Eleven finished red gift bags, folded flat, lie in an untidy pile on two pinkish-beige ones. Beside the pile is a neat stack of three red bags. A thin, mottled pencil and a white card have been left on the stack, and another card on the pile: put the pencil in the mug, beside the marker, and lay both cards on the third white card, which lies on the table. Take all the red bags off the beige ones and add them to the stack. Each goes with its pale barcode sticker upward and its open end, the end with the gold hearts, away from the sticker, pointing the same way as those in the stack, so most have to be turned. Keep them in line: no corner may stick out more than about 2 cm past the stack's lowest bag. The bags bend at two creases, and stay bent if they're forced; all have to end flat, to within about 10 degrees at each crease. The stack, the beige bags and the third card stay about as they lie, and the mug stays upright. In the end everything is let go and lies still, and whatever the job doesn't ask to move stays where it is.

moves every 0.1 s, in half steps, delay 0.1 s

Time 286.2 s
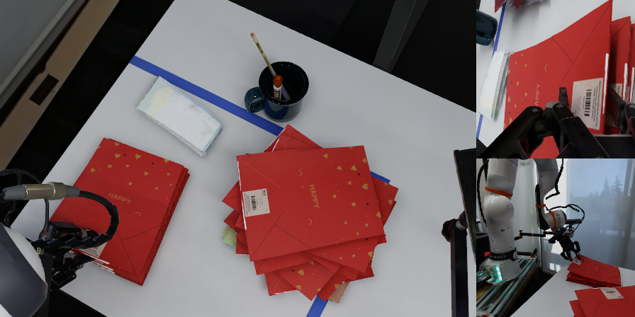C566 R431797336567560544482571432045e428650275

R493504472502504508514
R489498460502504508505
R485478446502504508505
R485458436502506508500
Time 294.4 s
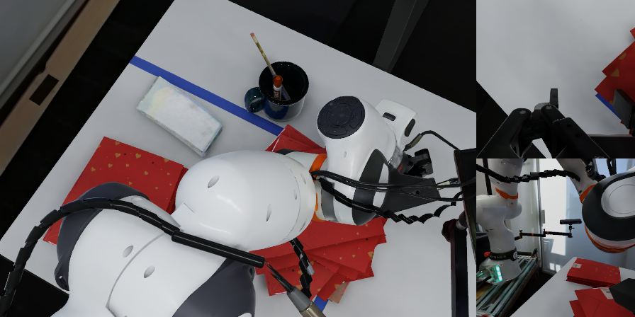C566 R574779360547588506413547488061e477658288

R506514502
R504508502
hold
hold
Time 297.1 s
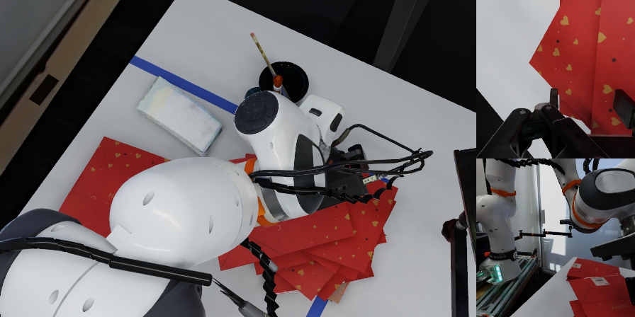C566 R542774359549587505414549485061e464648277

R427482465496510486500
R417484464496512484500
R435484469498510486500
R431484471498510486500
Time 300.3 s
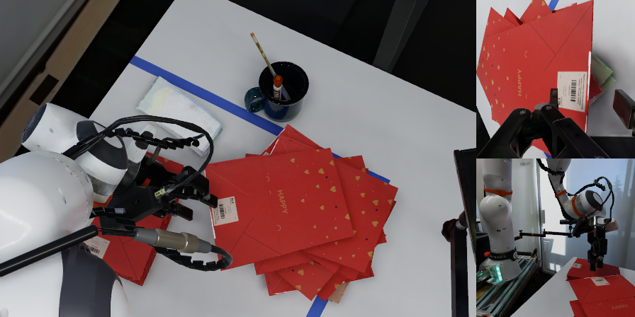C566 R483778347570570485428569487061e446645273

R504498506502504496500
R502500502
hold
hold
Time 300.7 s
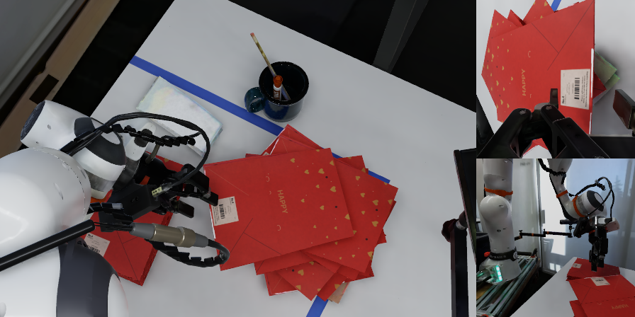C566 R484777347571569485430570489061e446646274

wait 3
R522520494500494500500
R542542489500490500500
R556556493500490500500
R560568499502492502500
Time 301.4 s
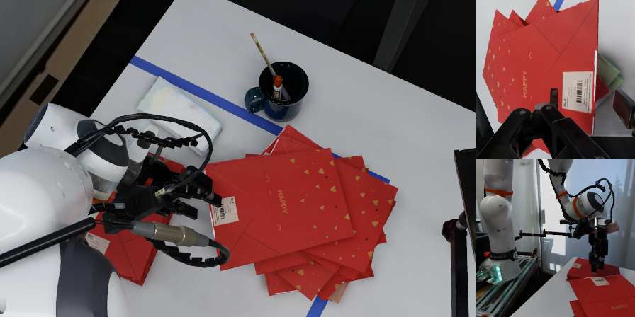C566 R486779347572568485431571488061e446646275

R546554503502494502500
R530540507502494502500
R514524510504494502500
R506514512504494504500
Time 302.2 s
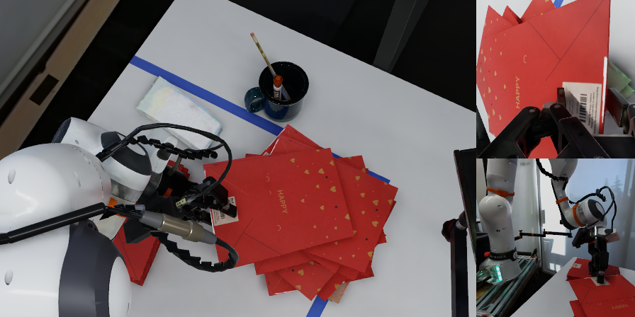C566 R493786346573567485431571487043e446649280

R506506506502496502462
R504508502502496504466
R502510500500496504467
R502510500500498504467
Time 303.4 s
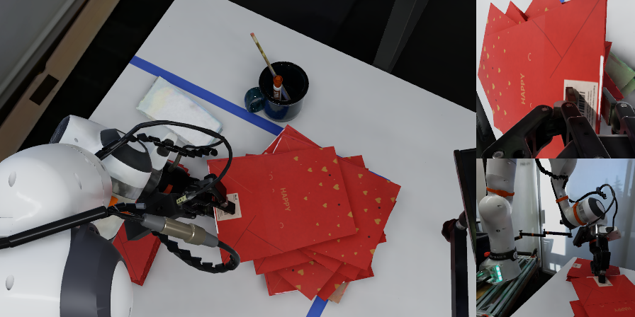C566 R493783348573567488432572488028e447648278

R510366494496498506476
R520358490496498506481
R534362489494498506487
R546368487494498506491
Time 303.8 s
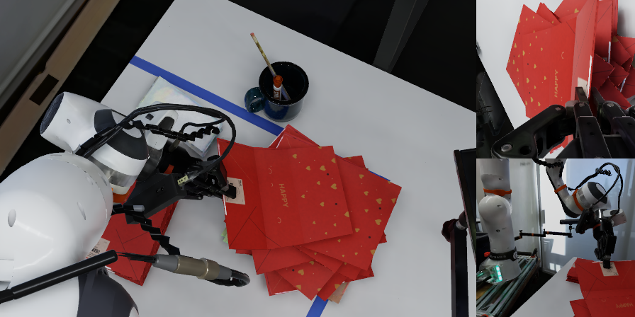C566 R497763351574566489433573488010e451643266

R558378491494500506491
R568384493494500506491
R548380491494500506491
R526372487494498506491
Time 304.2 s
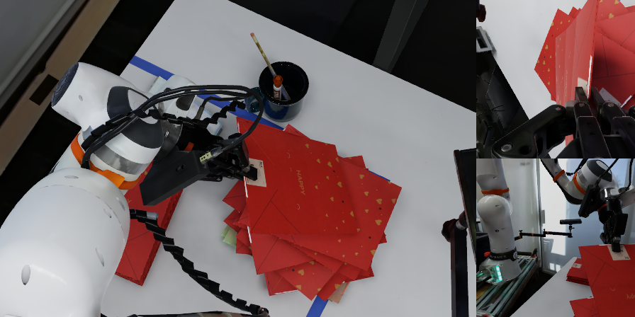C566 R505748352573567489432573489010e455641256

R504406486494498506491
R490442484494498506491
R486474482494498504491
R486492484492498504491
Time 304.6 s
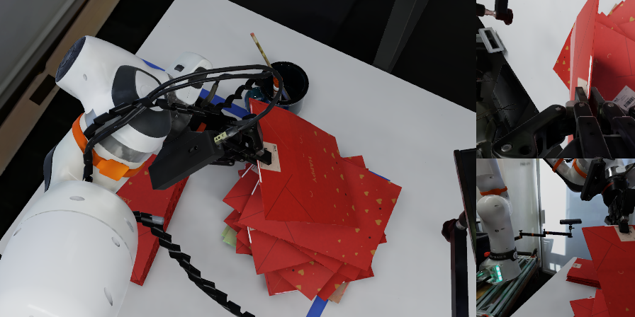C566 R509734352573568490432572489010e457640249

R486498484492498504491
R488498484492498504491
R490496488494500504491
R492496490
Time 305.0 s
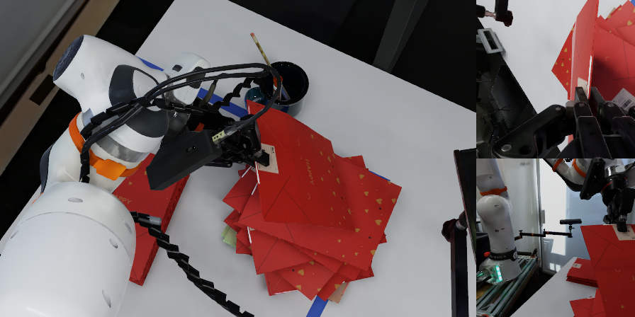C566 R508734351573568488431571487010e457640249

R496494494
R498496498
hold
hold
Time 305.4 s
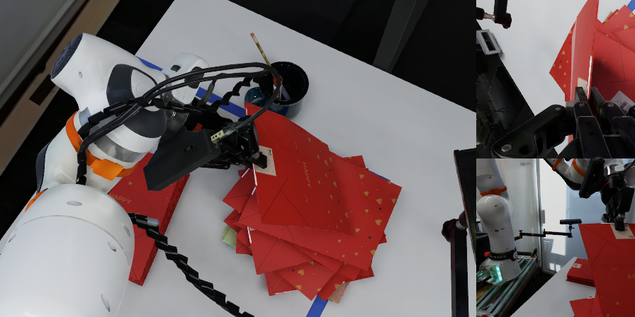C566 R507734350572569488430570486010e457640248

hold
hold
R472494499500488500491
R444484499500478500491
R418476498502468500491
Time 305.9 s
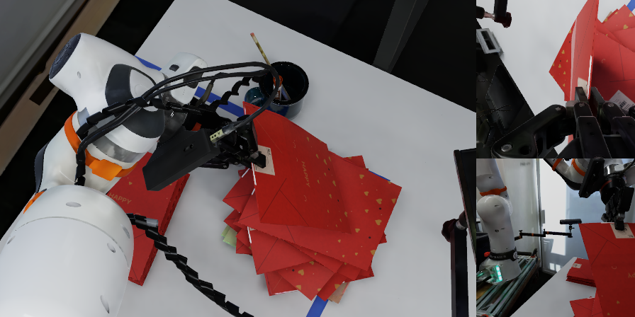C566 R506733350572569489430570485010e457640247

R434478493502474498491
R432484489502472498491
R432490489502470498491
R420494492502466498491
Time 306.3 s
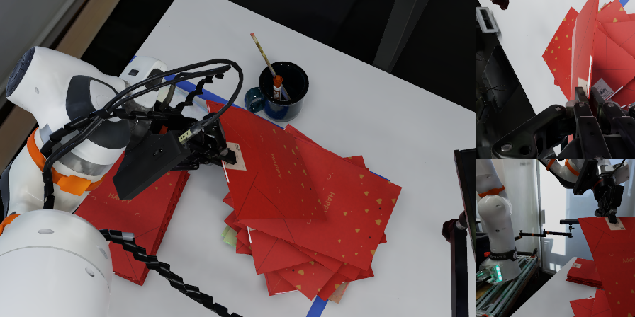C566 R493731350572569499433569475010e458640240

R436496495504472498491
R432500499504470498491
R428504501504468498491
R416506504504462498491
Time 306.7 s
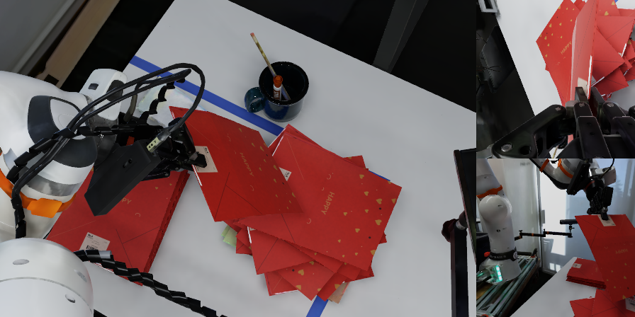C566 R482730349572569507436570467010e459640235

R432506505506468500491
R430508505506466500491
R428512505506466500491
R416516508506462500491
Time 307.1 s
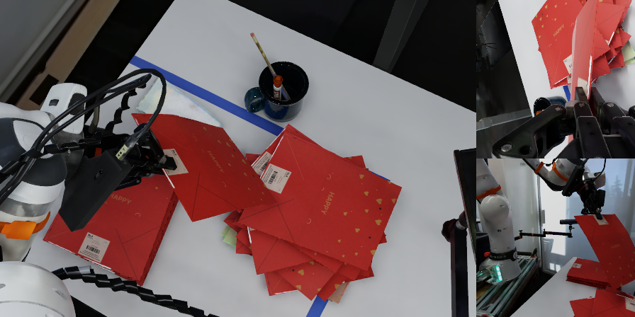C566 R471731348570569517441569459010e460641231

R432512507506468500491
R430518507506466500491
R426522507506466500491
R414528508504462500491
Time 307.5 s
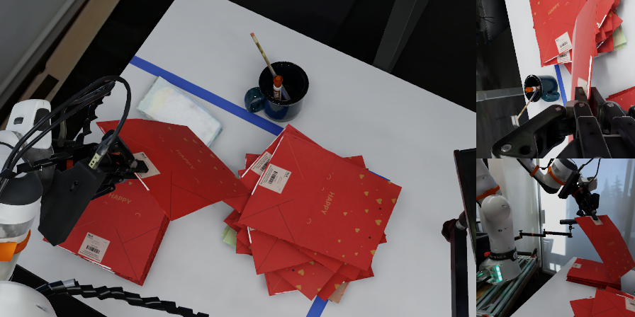C566 R459734348567569527447570451010e461641229

R432524507504468500491
R432532507504468500491
R432540509506466502491
R424550508506462502491
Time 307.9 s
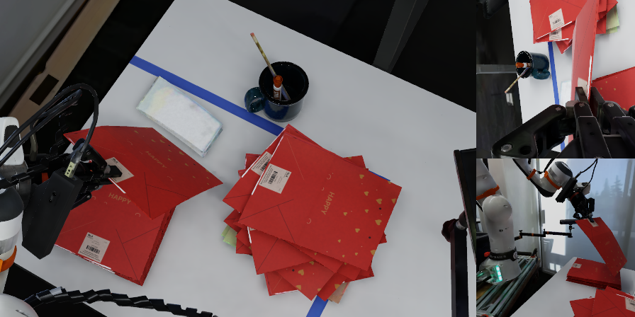C566 R449738347562569537455570444010e461641228

R438542507504470502491
R444556505504470502491
R448568509506468502491
R460560511506476502491
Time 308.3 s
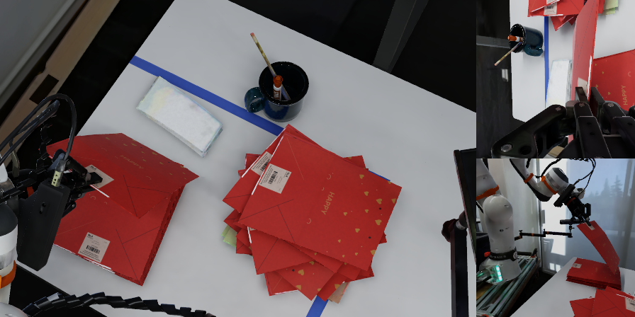C566 R440744347555569546465570438010e461641229

R470562509504480504491
R476560510504482504491
R480574508504486504491
R486594502502492504491
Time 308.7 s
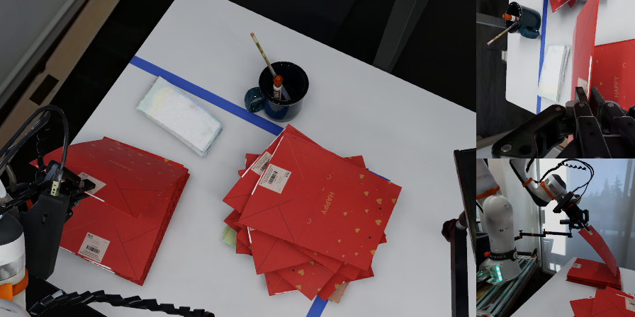C566 R436751347551568553472571435010e459641231

R488592500502496506491
R480592484
R473590471502498504491
R471574469
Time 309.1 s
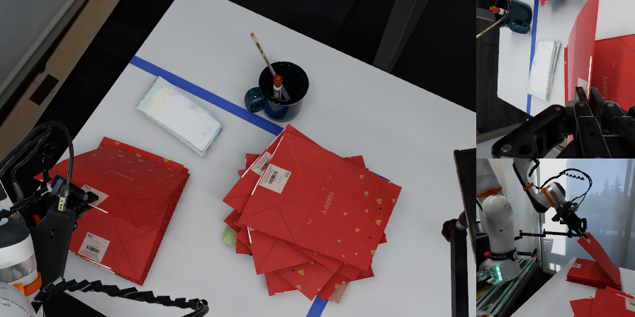C566 R436762345550568554473571435010e455640238

R471576465
R469582463
R473572469
R471582467500496504516
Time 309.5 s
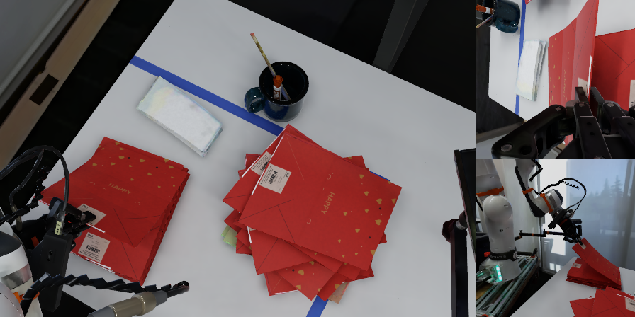C566 R433771339550568554474571435010e451639243

R471590467500496504516
R475576474500498504516
R480588484498498504513
R484596496498498504506
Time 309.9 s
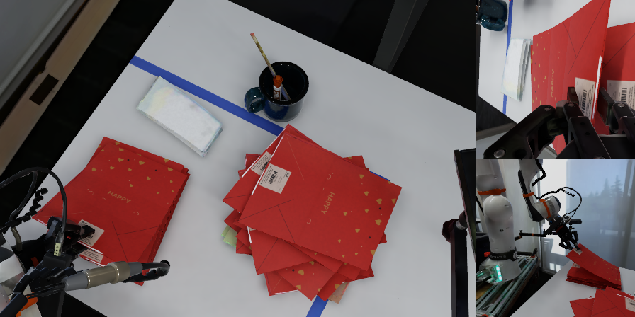C566 R431781335550567555475571435027e445640250

R486586506500498504505
R488584514498500504506
R492580524498500504506
R497560526500500506512
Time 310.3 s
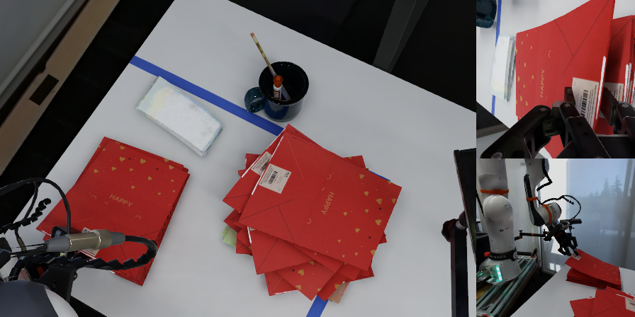C566 R431791335550567555476571434039e439642261

R500542524500502506506
R498528508500502506516
R492518496500502506512
R484512478500500506513
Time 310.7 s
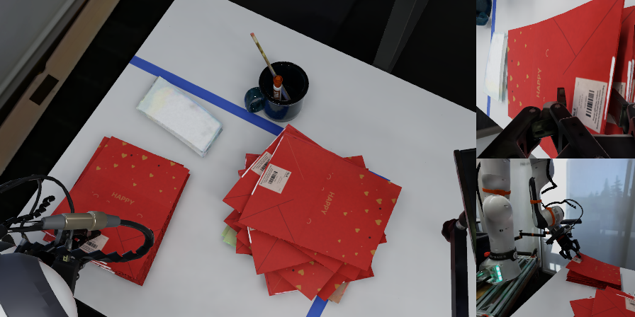C566 R431794337550567555476571434052e437644266

R477510462500500506505
R475488450
R475466444
R481422452
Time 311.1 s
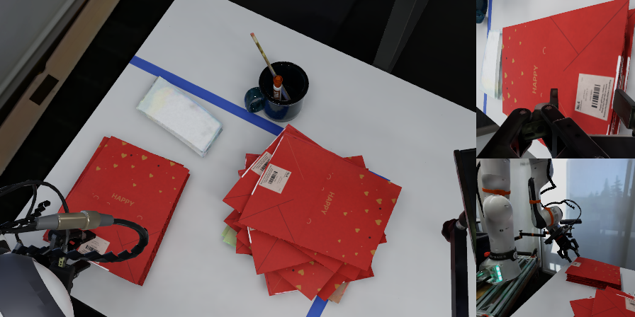C566 R428794333549568554475571434061e437644264

R489384460
R497400472
R504428480
R508464482
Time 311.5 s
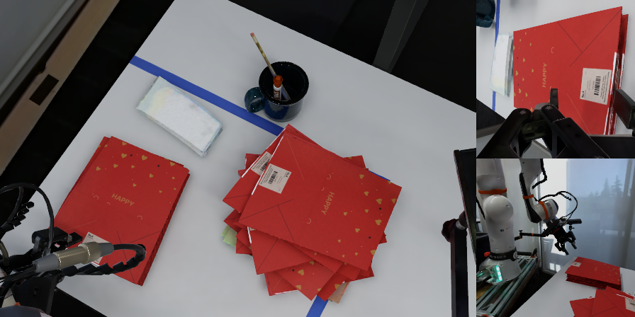C566 R425783330549568554474571434061e443640252

R508488484
R502498486
R500502490
R498500492
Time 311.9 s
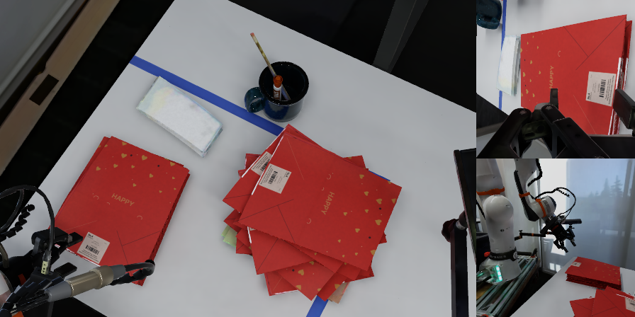C566 R427780328549568555474571435061e447640245

R496498496
R496498498
hold
hold
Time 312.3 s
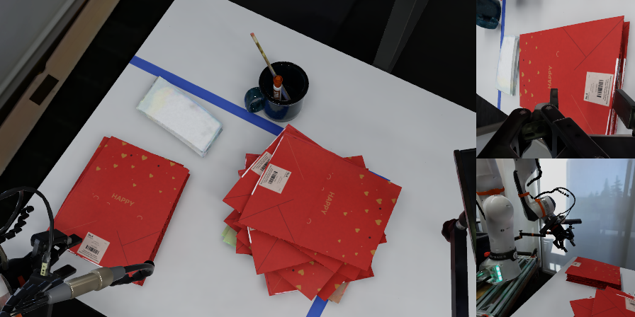C566 R427780328549568555474571434061e447639245

hold
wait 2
R528480519500514502500
R559460541502526504500
R583452550502532504500
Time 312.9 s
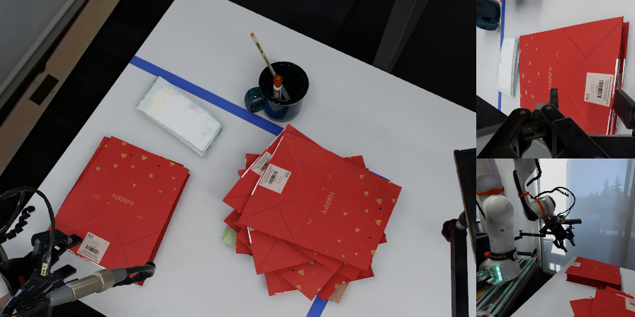C566 R428779328549569553472571435061e448639244

R599452552504534504500
R599460544504532502500
R601470536504532502500
R601474532504532502500
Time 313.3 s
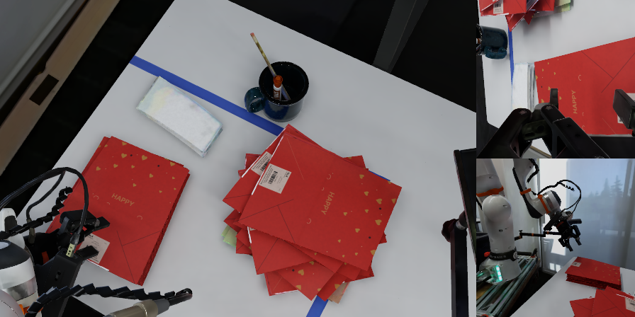C566 R440773334555570546460570441061e452639240

R601478530502532502500
R603480528502532500500
R605482528502532500500
R605484526502532500500
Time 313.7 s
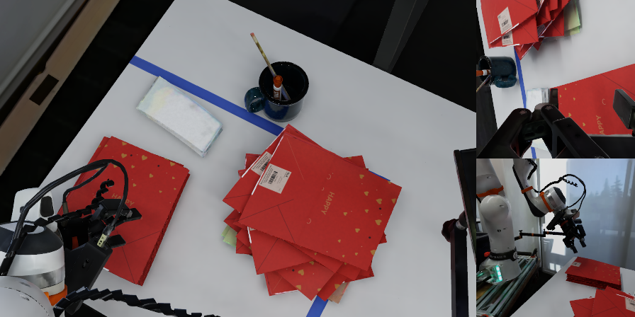C566 R455770337560571537448570450061e454639239

R609486526504532500500
R611488526504532500500
R608490524502530500500
R611492526502530500500
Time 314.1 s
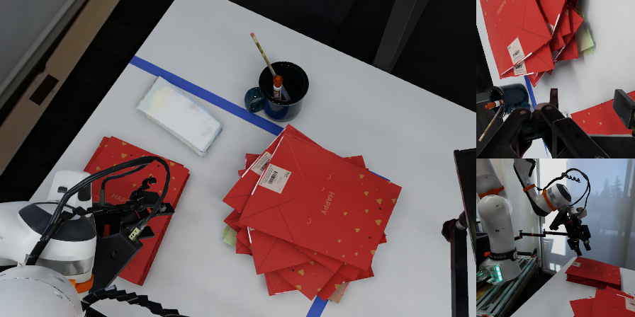C566 R467768339563572530440569459061e455640239

R611496526502530500500
R611500526502530500500
R611506526500530500500
R613510526500530500500
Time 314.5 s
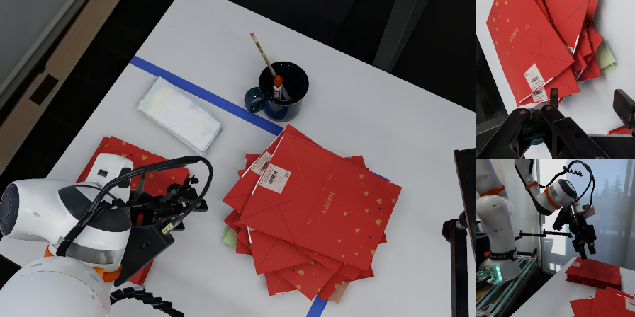C566 R481766340565573521433568470061e456640240

R611512526500530500500
R611514526500530502500
R612516524500530502500
R610516522500530502500
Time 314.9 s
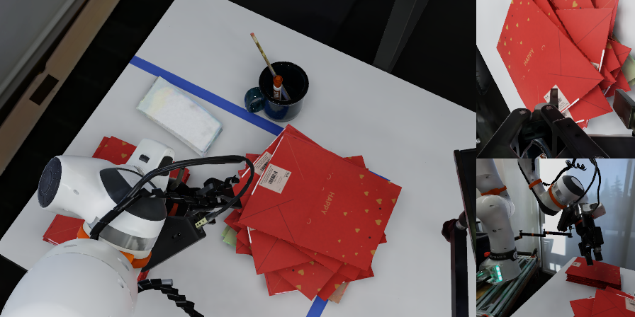C566 R495765342566574513429568481061e457640244

R612518522498532502500
R614518520498532502500
R614520520498530502500
R616522518498530502500
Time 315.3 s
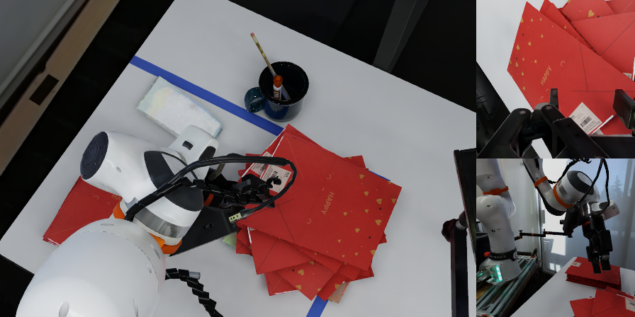C566 R509765343566575504425566493061e458640250

R618524516498532502500
R616524516498530500500
R618524514498530500500
R620526512498530500500
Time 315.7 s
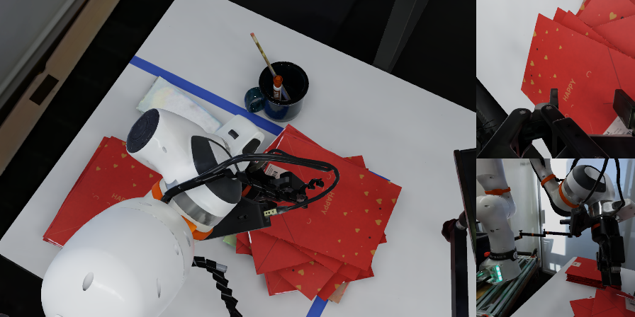C566 R523766344563577495423563505061e459641257

R618528510498530500500
R620528508498532500500
R622530506498532500500
R620532504498530500500
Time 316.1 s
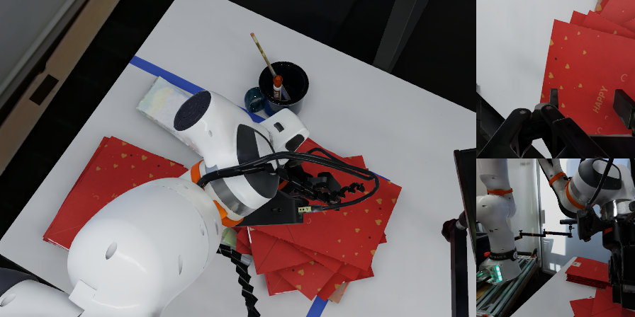C566 R537766344560579487423561518061e462643265

R620536498498530500500
R620538492496530500500
R618540488496530500500
R616544482496520498500
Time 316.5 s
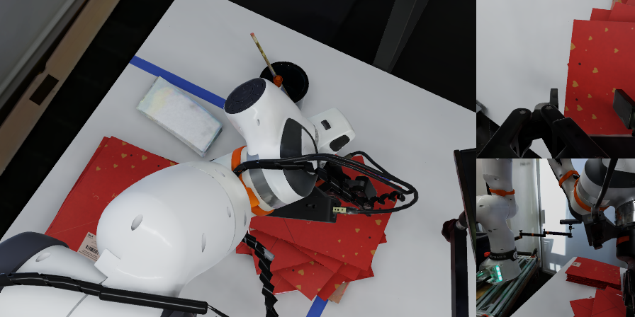C566 R551768342555581479425559531061e465646273

R615546474494512496500
R607548468494506496500
R582542474494504496500
R570544479494502496500
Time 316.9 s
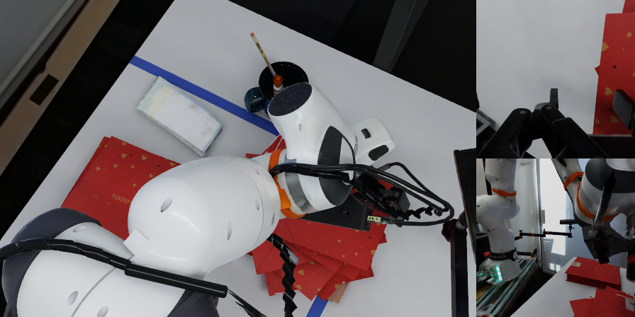C566 R564771339553581476427558536061e469650278

R560544483494500496500
R556544483494500496500
R556544481494500496500
R550538483494500496500
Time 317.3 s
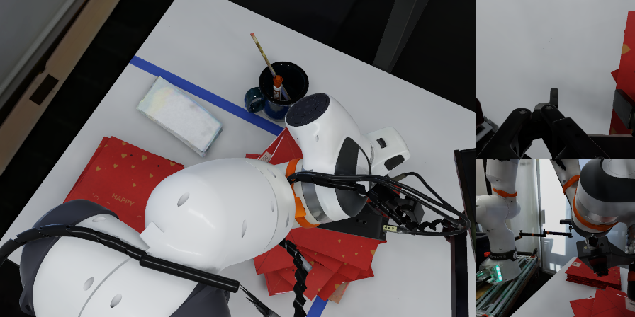C566 R569774337553581476427558536061e471652281

R544538487494500496500
R538538489494500496500
R534540489494500496500
R534542489494500496500
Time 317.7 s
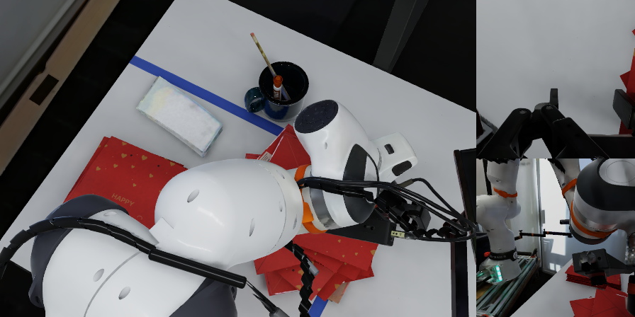C566 R572776336553581476427558536061e473653282

R534542487494500496500
R534540487494502496500
R532534489494502496500
R530530491494502496500
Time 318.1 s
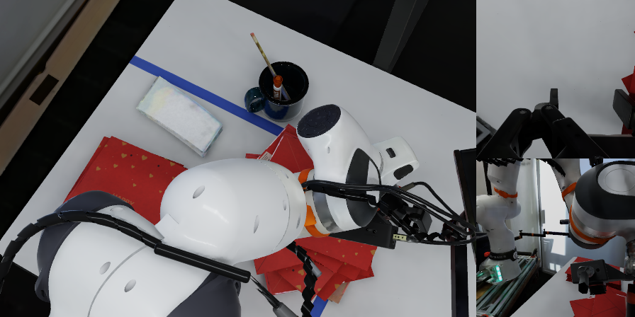C566 R574779335553581476427558536061e474654284

R526526491494502496500
R524526492494502496500
R524526492494502496500
R524526492494502496500
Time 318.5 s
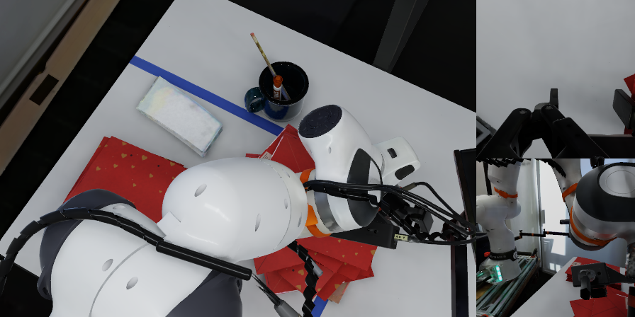C566 R574779335553581476427558536061e474655285

R522524492494500496500
R516518494
R510508498
R506500500
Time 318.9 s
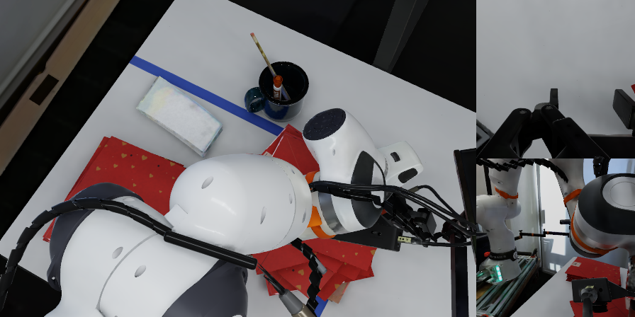C566 R576783334553580474428560534061e475657287

R502494502
R498492500
R496494498
R496496498
